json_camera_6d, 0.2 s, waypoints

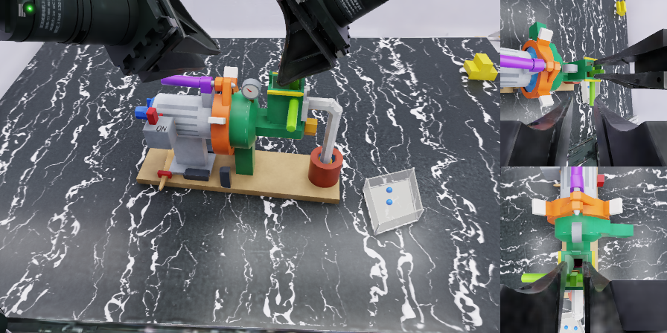R 42 -126 474, -76 34 55, 14 -74 66, 19. L -58 -131 415, 55 -23 80, 70 -39 -60, 25. Camera 483, -2 -67 -74
{"right": {"position": [0.042, -0.126, 0.474], "rotation": [-0.629, -0.584, -0.513, 0.143, -0.736, 0.662], "gripper": 0.019}, "left": {"position": [-0.058, -0.131, 0.415], "rotation": [-0.456, -0.889, 0.054, 0.700, -0.395, -0.595], "gripper": 0.025}}

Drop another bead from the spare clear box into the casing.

{"right": {"position": [0.042, -0.128, 0.474], "rotation": [-0.628, -0.586, -0.513, 0.144, -0.735, 0.663], "gripper": 0.019}, "left": {"position": [-0.057, -0.132, 0.415], "rotation": [-0.455, -0.889, 0.054, 0.699, -0.394, -0.596], "gripper": 0.024}}
